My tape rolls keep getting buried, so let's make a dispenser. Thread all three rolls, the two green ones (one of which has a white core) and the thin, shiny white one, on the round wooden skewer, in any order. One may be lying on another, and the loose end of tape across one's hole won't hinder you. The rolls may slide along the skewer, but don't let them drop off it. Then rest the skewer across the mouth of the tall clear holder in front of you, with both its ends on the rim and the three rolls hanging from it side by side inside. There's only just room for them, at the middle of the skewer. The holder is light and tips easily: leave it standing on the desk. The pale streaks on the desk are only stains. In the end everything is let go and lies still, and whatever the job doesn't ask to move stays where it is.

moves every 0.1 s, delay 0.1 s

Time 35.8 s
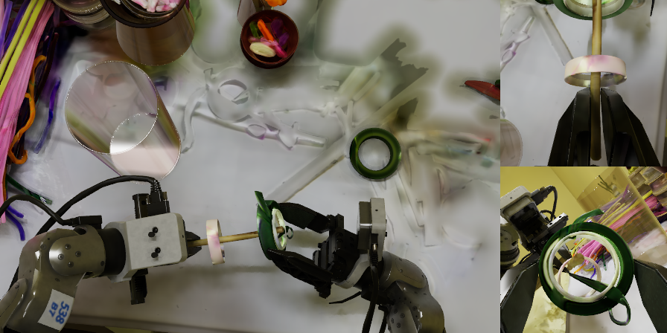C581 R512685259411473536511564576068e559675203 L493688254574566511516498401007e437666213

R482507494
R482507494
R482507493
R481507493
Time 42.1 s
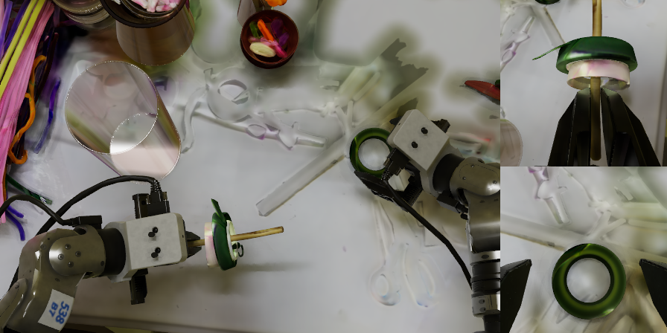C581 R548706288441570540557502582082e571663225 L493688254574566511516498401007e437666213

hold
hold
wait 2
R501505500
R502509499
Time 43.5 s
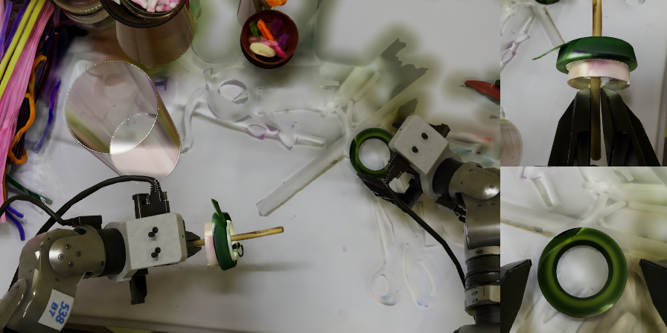C581 R550713288441569542558500581082e568664227 L493688254574566511516498401007e437666213

R497510498
R497508498
R498507498
R497505499499499500460
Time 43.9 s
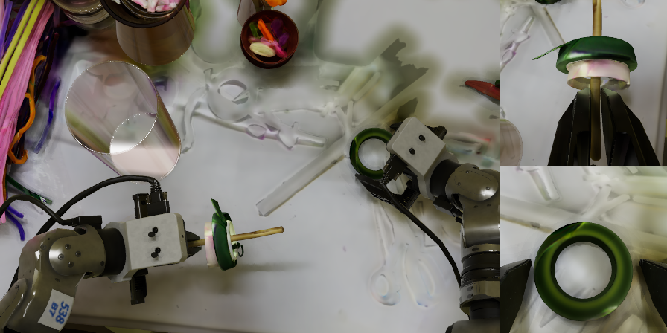C581 R550716288441569542558500581082e567664228 L493688254574566511516498401007e437666213

R497504498499499500460
R497503498499499500460
R497503498499499500460
R497503498499499500460
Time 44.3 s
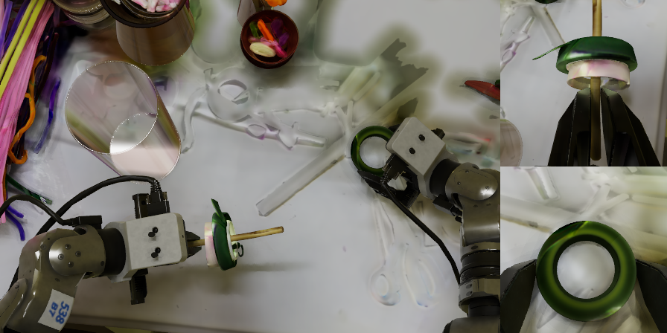C581 R550716288441569542558500581071e567664228 L493688254574566511516498401007e437666213

R497498498
R497493498
R498488498
R500485499
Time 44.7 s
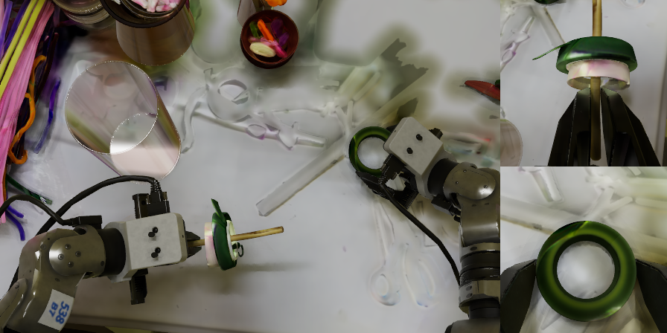C581 R549715288441570541557500582071e567664228 L493688254574566511516498401007e437666213

R500489500
R499493501
R500497500
R501498500
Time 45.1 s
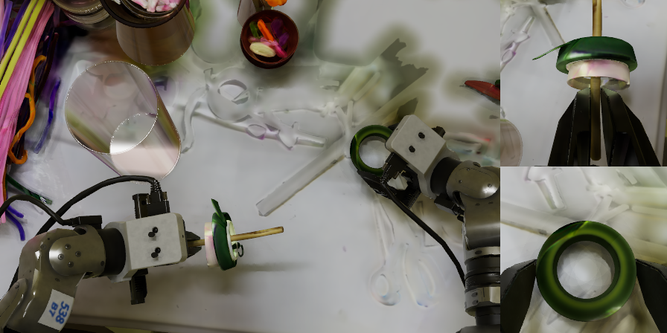C581 R549712288441570540557500582071e569664226 L493688254574566511516498401007e437666213

R501498500
hold
hold
hold
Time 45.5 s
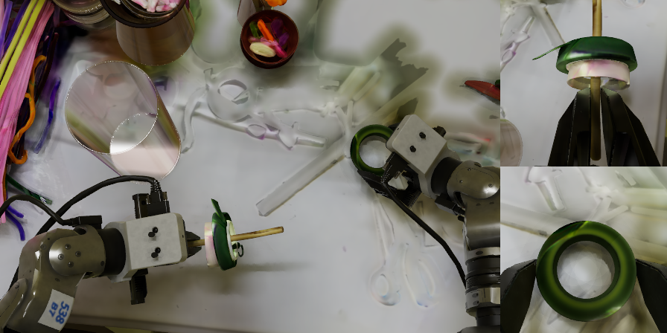C581 R549712288441570541557500582071e569664226 L493688254574566511516498401007e437666213

R498500498500500502490e500501499
R491499494498500507490e500502496
R481497487497499514490e500505493
R471493481495499521490e499507488
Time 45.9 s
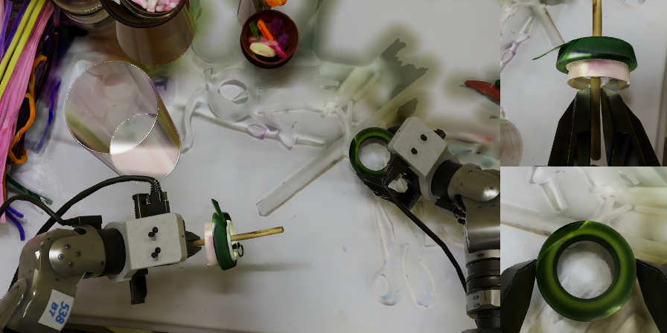C581 R548712286438568540558504582071e569664225 L493688254574566511516498401007e437666213

R463488475494499528490e499509484
R460480472493499533490e499510481
R460472470493499537490e498510479
R462465470493499539490e498509477
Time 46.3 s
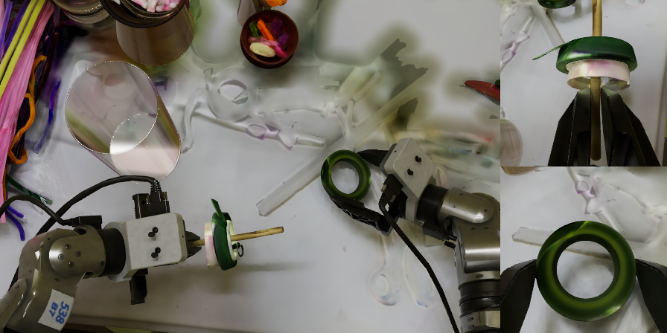C581 R537708277419547535552529581071e569667219 L493688254574566511516498401007e437666213

R467459471494500540490e497508476
R474455473494500540490e497507476
R481454476496501538490e497506477
R488456480497501535490e497504479
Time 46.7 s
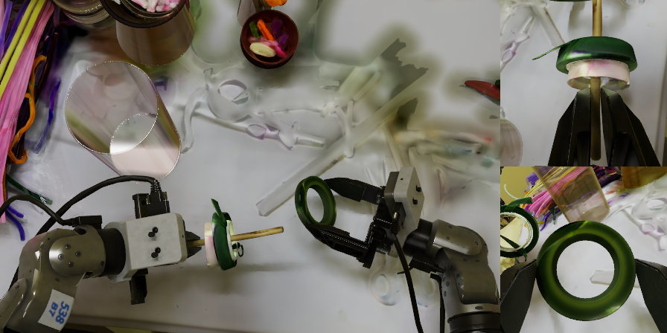C581 R526695267406509533533554577071e568670211 L493688254574566511516498401007e437666213

R494462483498502530490e497503482
R497470487498501524490e497503486
R499480491499501516490e498502490
R498490495499500508490e498501495
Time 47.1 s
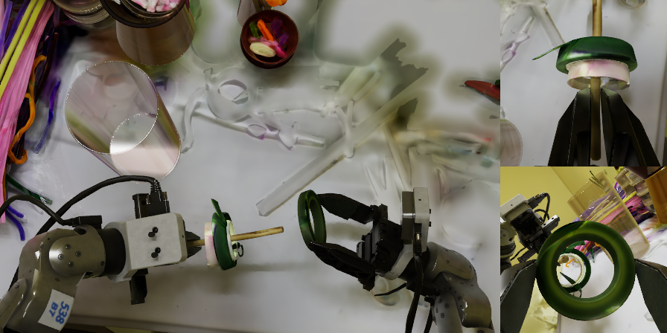C581 R525683262409479535515564576071e568671205 L493688254574566511516498401007e437666213

R498496497499500503490
R498499498
R499500499
R499501499
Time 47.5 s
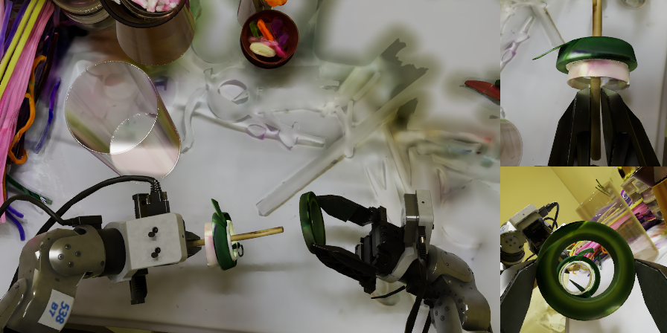C581 R524681261410475535512564576071e568671204 L493688254574566511516498401007e437666213

R499501498
R499501499
hold
hold
hold
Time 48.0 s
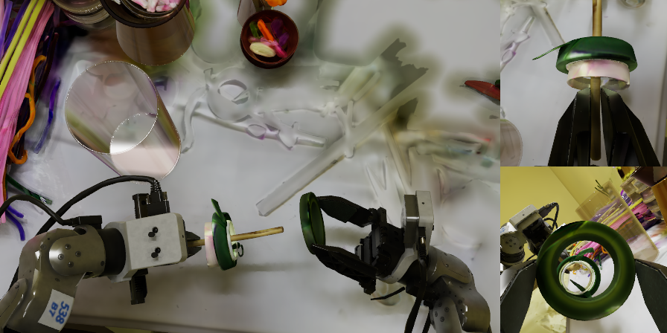C581 R524682261410475536512565575071e567671204 L493688254574566511516498401007e437666213

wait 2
R496501499
R493503498
R488504496
R486506495
R484506495
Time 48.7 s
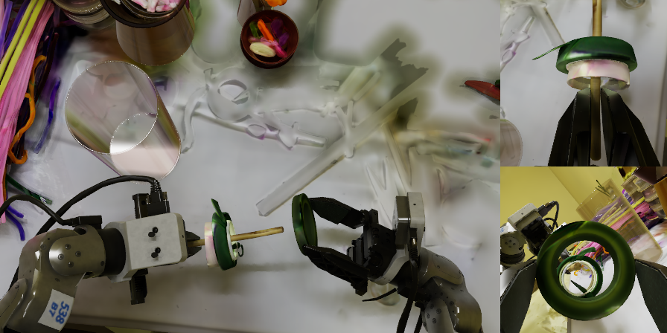C581 R522682260410474536511565575071e566672203 L493688254574566511516498401007e437666213

R486506496
R486506496
R486506495
R485506495
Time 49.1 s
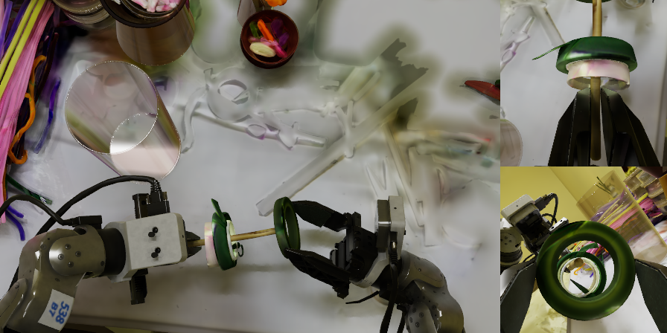C581 R517684259410474536512565575071e563673203 L493688254574566511516498401007e437666213

R485506495
R486505496
R490505496
R491505496
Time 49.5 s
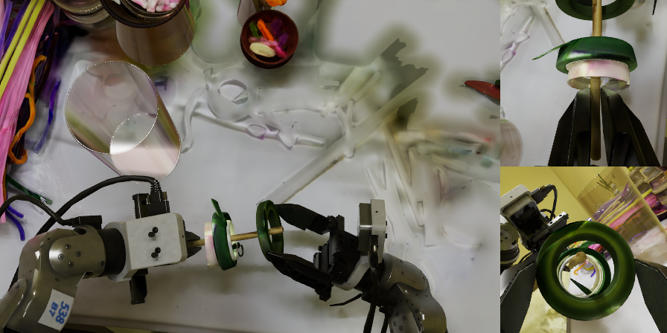C581 R512685259410474536512565575071e561674202 L493688254574566511516498401007e437666213

R491505497
R490505497
R491505497
R491504497
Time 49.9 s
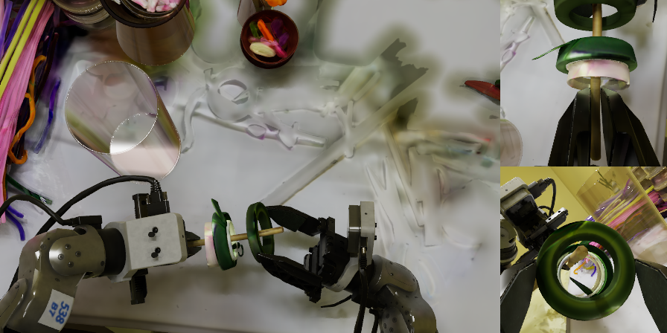C581 R510686258410474536512565575071e559675202 L493688254574566511516498401007e437666213

R492503497
R492503497
R493503497
R493503497
